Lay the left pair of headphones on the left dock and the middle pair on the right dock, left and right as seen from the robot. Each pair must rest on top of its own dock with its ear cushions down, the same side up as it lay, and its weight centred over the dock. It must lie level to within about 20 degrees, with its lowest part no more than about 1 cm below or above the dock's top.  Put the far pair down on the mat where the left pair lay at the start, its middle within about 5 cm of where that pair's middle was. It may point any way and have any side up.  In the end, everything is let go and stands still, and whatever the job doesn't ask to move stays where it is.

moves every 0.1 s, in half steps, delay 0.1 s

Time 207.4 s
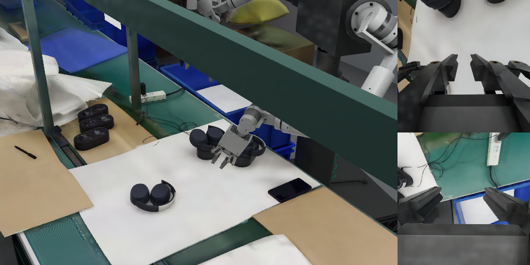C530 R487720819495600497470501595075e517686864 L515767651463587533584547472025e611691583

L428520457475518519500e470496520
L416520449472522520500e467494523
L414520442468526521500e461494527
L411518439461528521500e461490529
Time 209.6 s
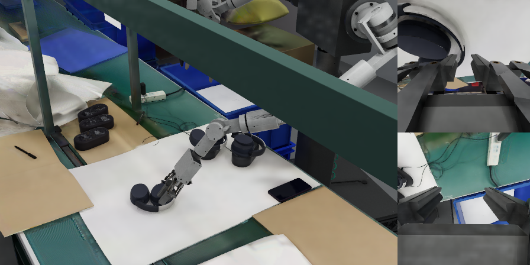C530 R487720819495600497470501595075e517686864 L464778609440579488519500402030e586683604

L492512504e487486506
L496516501e488488504
L496514499499500502500
L497516501
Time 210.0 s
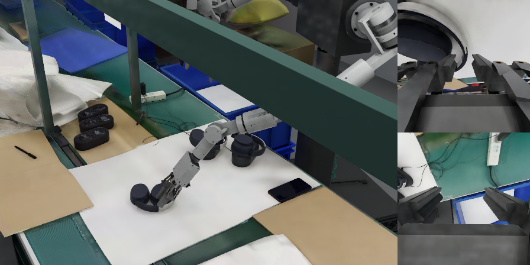C530 R487720819495600497470501595075e517686864 L463780609440579488519500402031e584682607

L497518501499500502500
L496516501
L496516501499500502500
L497516501501500504500
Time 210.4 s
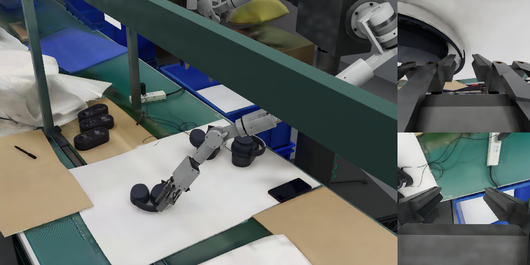C530 R487720819495600497470501595075e517686864 L462784609439578487519499402031e583682610

L497516501
L496514501e489494520
L497510501
L497502501499500502469
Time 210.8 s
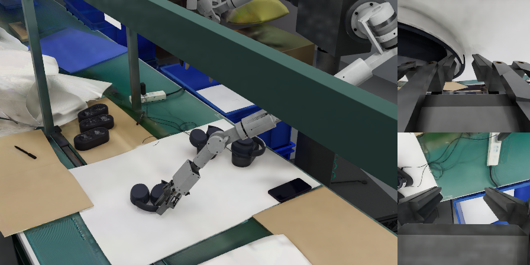C530 R487720819495600497470501595075e517686864 L462787609437577488519500402031e582682613

L500500500500500500469
L500500500500500500480
L502502501500498500490
L500500500500500500490
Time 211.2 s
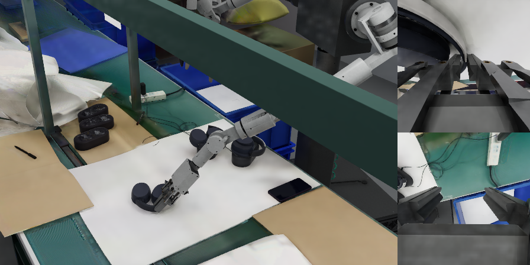C530 R487720819495600497470501595075e517686864 L461786610437576488519500402012e582682613

L500500500500500500490
L500496500
L500490500
L500482500
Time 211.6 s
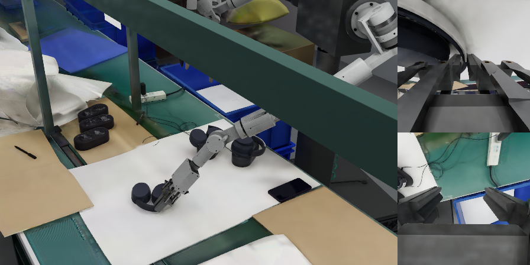C530 R487720819495600497470501595075e517686864 L461786611437577488519500402011e582682612

L500476500
L501476496
L501476498
L501486498
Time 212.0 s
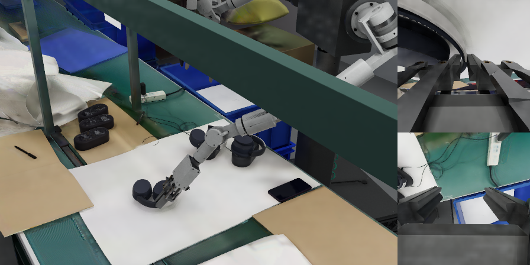C530 R487720819495600497470501595075e517686864 L462782611438577488519500402011e583682608

L498496499
hold
hold
hold
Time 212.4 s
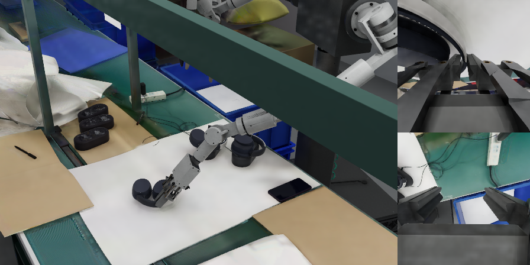C530 R487720819495600497470501595075e517686864 L462781610438577487519499402011e584682606

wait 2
L504500493e505502491
L513500479e518506472
L527504456499500502490e532510448
L545504441499502504490e551512424
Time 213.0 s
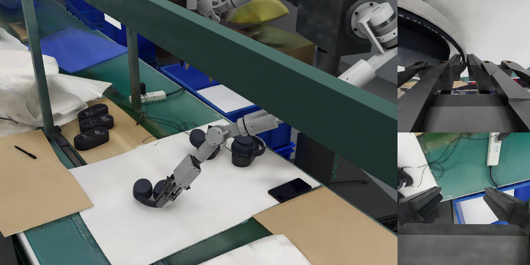C530 R487720819495600497470501595075e517686864 L464780607436576488519501402011e588682601

L563506432499504504490e566510410
L581506428e577504401
L594506432497504501490e583494401
L606504442498508499490e589486405
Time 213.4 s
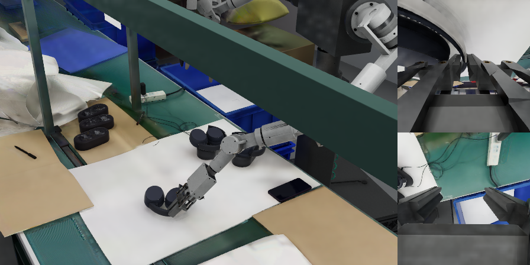C530 R487720819495600497470501595075e517686864 L480782594434575490516501401011e602683583

L611502453499508497490e589478411
L609504465499506496490e579474427
L599500476499508496490e569472439
L579500484499506496490e552474456
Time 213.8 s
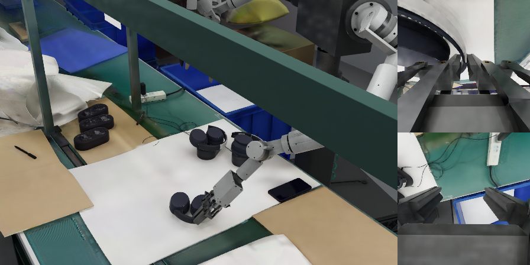C530 R487720819495600497470501595075e517686864 L502782587436576494510500401012e617679567

L547500491e530484474
L518500496e511494491
hold
hold
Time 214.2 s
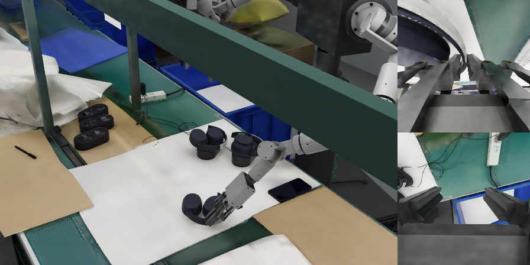C530 R487720819495600497470501595075e517686864 L508782586437577494509500400012e622676563

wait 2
L498508499
L496516499
L497518497
L495518496
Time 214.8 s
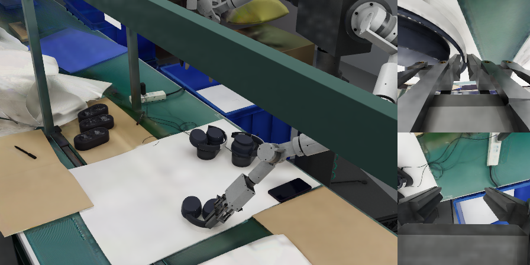C530 R487720819495600497470501595075e517686864 L508784584436577493509499400012e622677564

L496518499
L496518501
L497510501500502500516
L500504500500502500516
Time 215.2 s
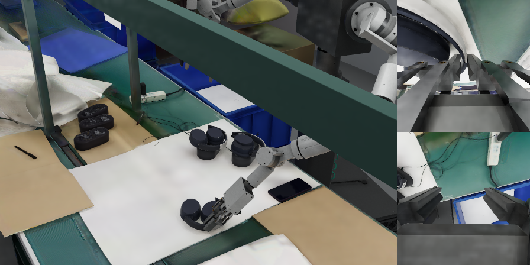C530 R487720819495600497470501595075e517686864 L506786583436576494509500400012e621678565

L500502500500500500514
hold
hold
hold
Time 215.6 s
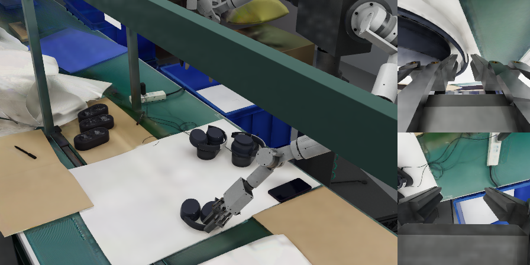C530 R487720819495600497470501595075e517686864 L506787584436576494509500400025e621678565

hold
L502494501
L502488501
L503478499
L504468501
L509458499e520490484
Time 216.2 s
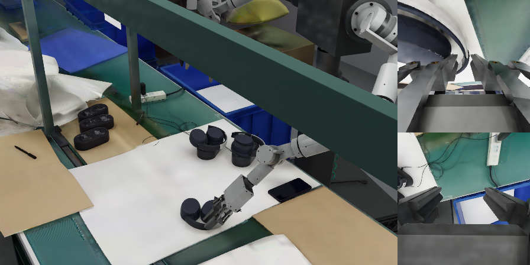C530 R487720819495600497470501595075e517686864 L507783585436577495509500400025e622677563

L511454499e523488482
L513458500
L509462499
L505478497
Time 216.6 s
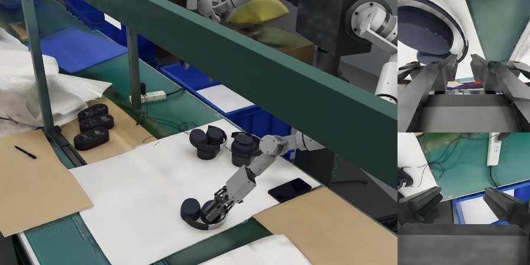C530 R487720819495600497470501595075e517686864 L509773585436576495508500400025e625674560

L503494499
hold
hold
hold
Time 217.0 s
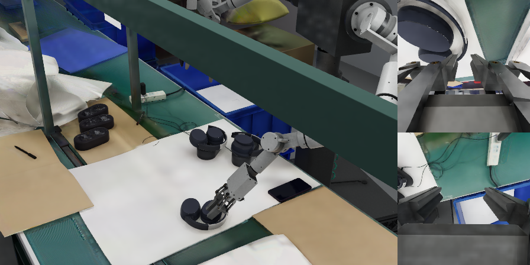C530 R487720819495600497470501595075e517686864 L509773585436576495509500400025e626673559

hold
hold
hold
hold
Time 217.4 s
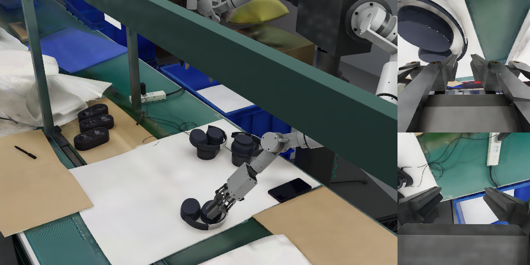C530 R487720819495600497470501595075e517686864 L509773585436576495509500400025e626673559

hold
hold
hold
hold
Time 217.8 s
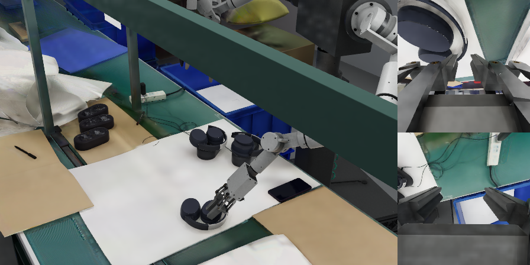C530 R487720819495600497470501595075e517686864 L509773585436577495509500400025e626673559

hold
hold
hold
hold
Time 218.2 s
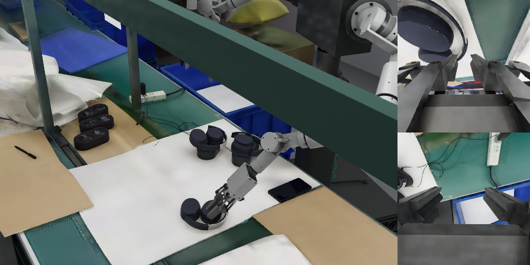C530 R487720819495600497470501595075e517686864 L509773585436577495509500400025e626673559

done
